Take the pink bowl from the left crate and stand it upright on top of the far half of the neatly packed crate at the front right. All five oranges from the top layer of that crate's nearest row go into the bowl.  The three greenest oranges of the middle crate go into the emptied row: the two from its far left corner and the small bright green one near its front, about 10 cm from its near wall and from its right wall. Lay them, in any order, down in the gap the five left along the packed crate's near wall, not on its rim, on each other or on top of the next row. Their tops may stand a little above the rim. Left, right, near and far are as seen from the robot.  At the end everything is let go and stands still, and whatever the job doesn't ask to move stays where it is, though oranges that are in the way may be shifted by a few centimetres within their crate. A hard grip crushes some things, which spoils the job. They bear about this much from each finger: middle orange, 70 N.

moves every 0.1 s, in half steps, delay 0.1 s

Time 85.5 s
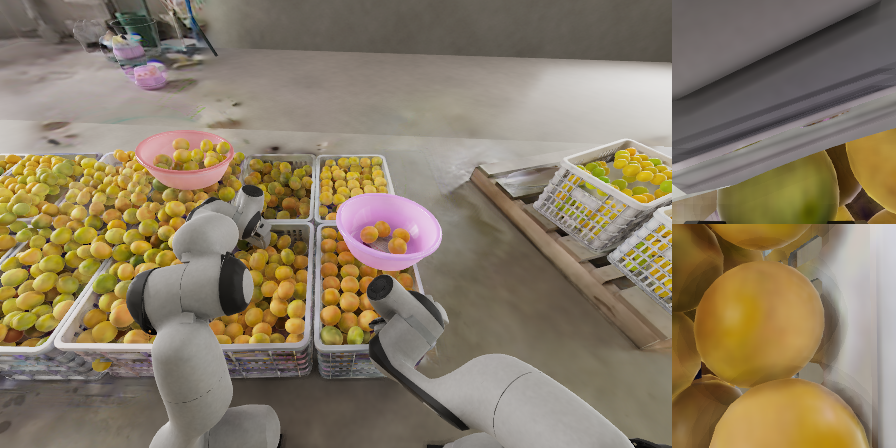C547 R565704338549587502587451503059e587606241 L412716432467594503589532468040e436620321

L500494500
L500488500
L501478498
L505472496
L509458493
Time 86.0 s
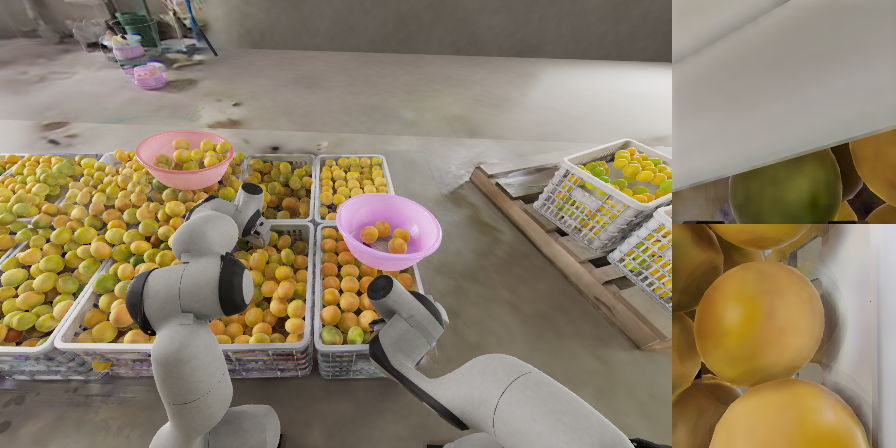C547 R565704338549587502587451503059e587606241 L412713432467594503589532469040e436619319

L512446491
L517430480501496494500
L525422470502494489500
L526418464502492489500
L527418463502492489500
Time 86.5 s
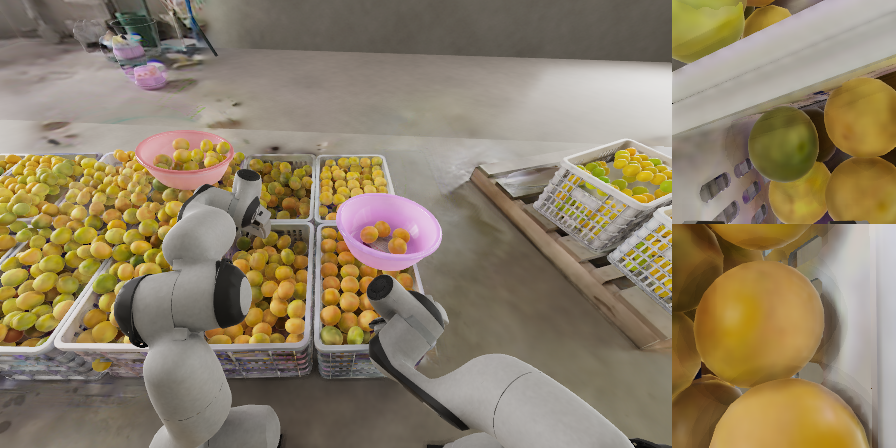C547 R565704338549587501587451503059e587606241 L416694427472596503592528473040e438614311

L516456477500494493500
L503490490
L497514501
L501506503
L500494500
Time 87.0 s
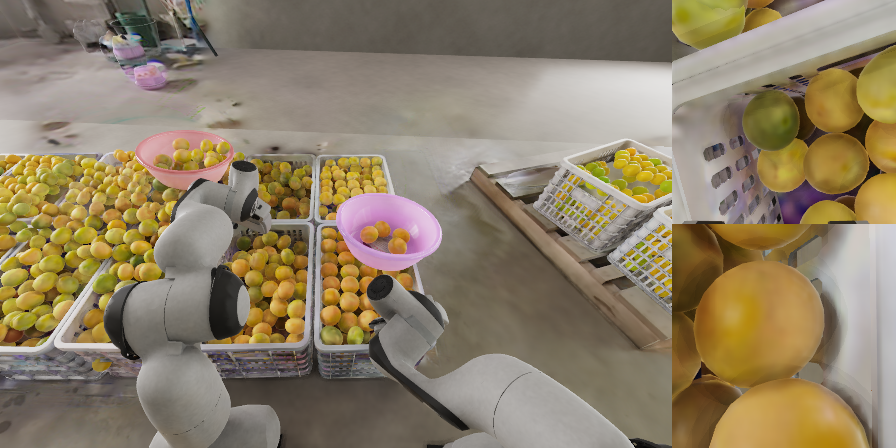C547 R565704338549587501587451503059e587606241 L419689424475597503594525475040e439611306

hold
L498504499
hold
hold
hold
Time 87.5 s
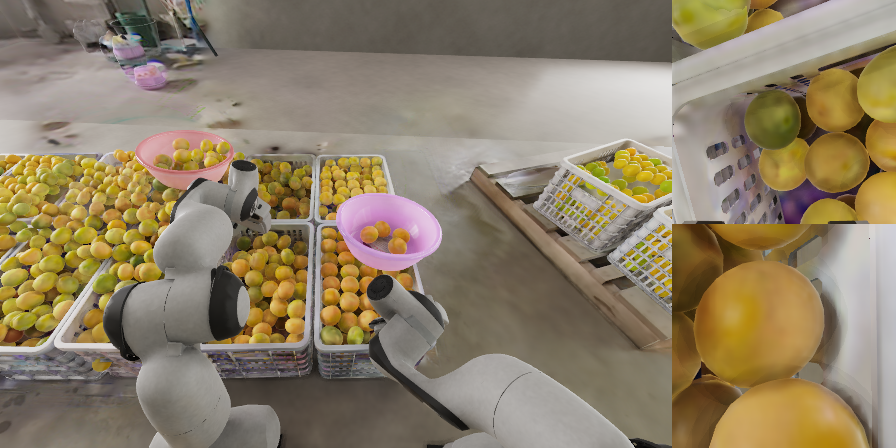C547 R565704338549587501587451503059e587607240 L418689424475597503594525476040e439611306

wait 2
R493472503
R486444508
R487448506
R489454510502504504500
R490456520503506507500
R486432531504506509500
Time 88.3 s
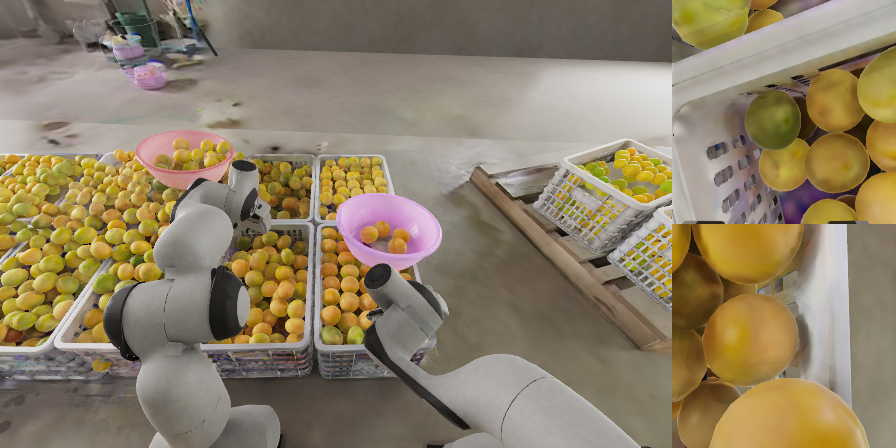C547 R562694341548588502588452501059e588607239 L418689424475597503594525476040e439611306

R491452518500504504500
R491462518500504504500
R490458524502506508500
R486434536504508509500
R492454521501506505500
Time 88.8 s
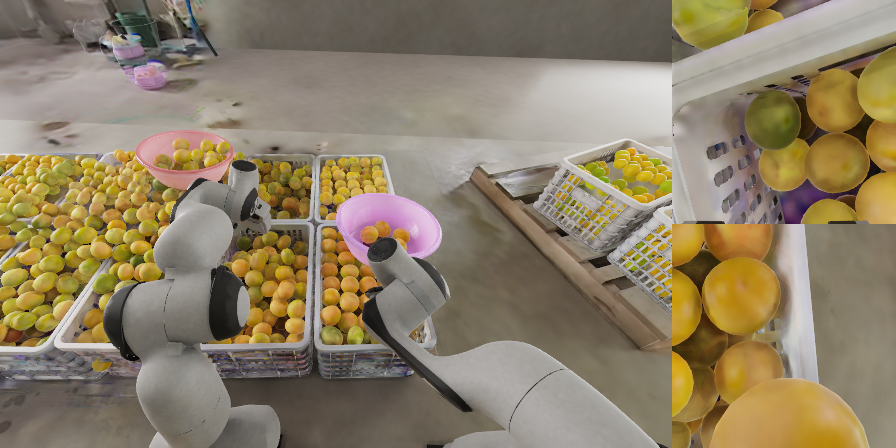C547 R560677349542591502591458494059e588606241 L418689424475597503594525476040e439611306

R488464521500506504500
R487456525502508508500
R486432536501508510500
R489452522500504507500
R488462521501504505500
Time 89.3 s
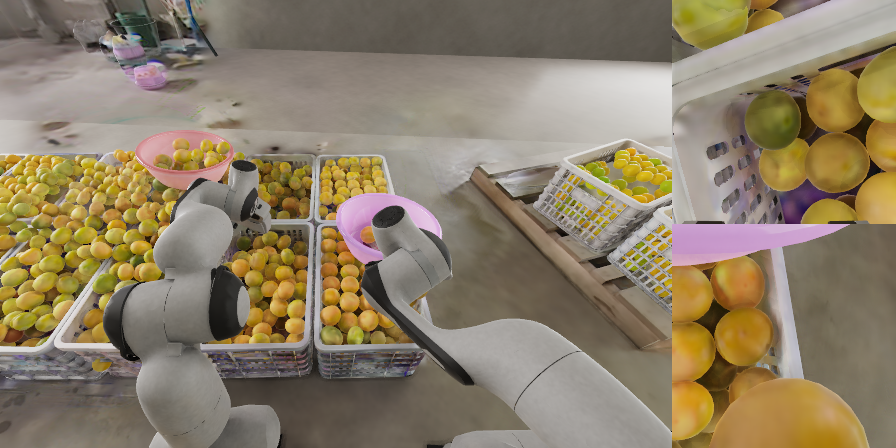C547 R557666355538593502592463488059e587605246 L418689424475597503594525476040e439611306

R486456527503508507500
R484436539502510508500
R489458526499506506500
R485468529500506507500
R481464535504508509500
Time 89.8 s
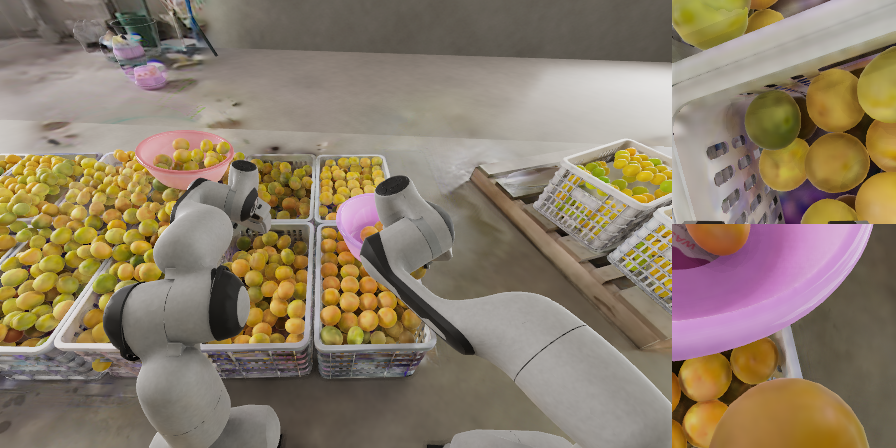C547 R555655363533594501593468481059e587604255 L418689424475597503594525476040e439611306

R478454545503508511500
R479468551501510510500
R474480555501512510500
R471494560502512513500
R474506564502512513500
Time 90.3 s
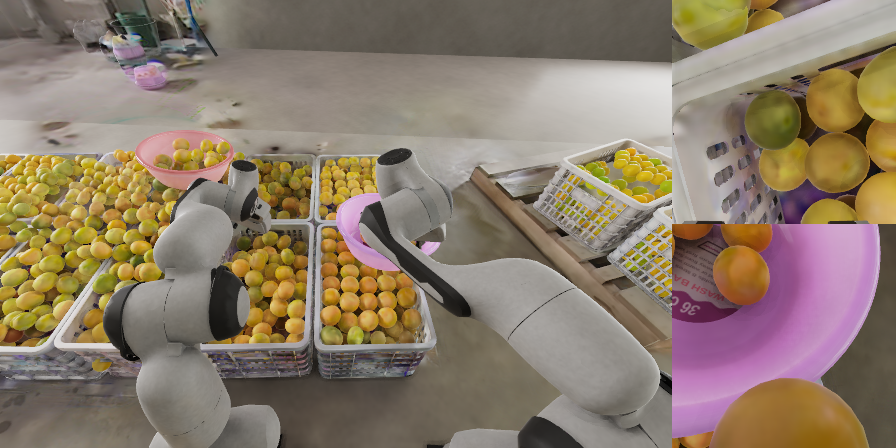C547 R550647375525597501593477471059e586603266 L418689424475597503594525476040e439611306

R475526557502512513500
R473534554502512513500
R477540547502512513500
R480544546502512513500
R481550540503512511500
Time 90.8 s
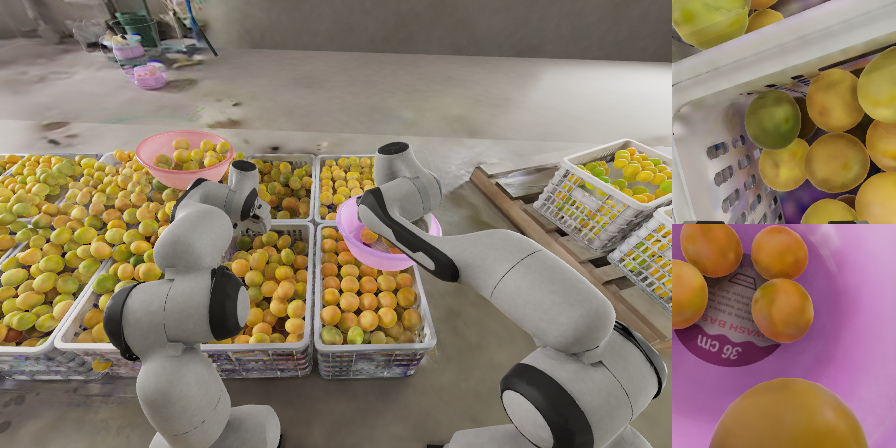C547 R545655390514599500591487460059e587605281 L418689424475597503594525476040e439611306

R479552539503512511500
R481554535503510511500
R481554535500510512500
R484554535500510512500
R483554536500510512500
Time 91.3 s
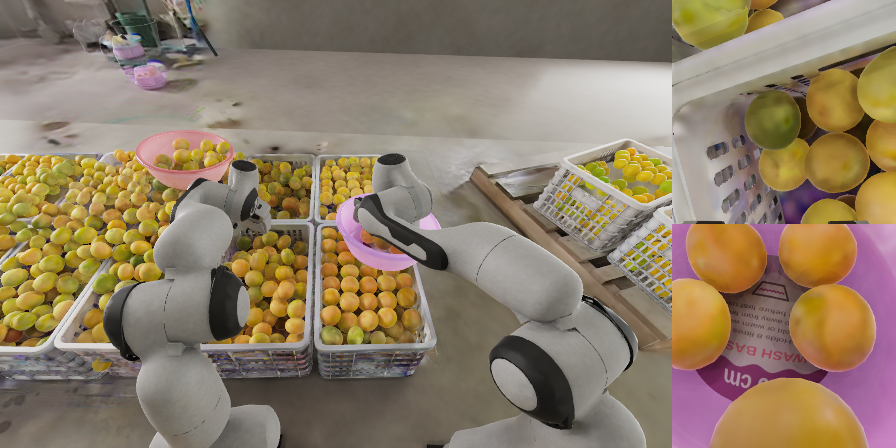C547 R540672401505600499586496449059e588608291 L418689424475597503594525476040e439611306

R487554525502508508500
R491556515501504505500
R495546504
R497534501
R498516499502500501514
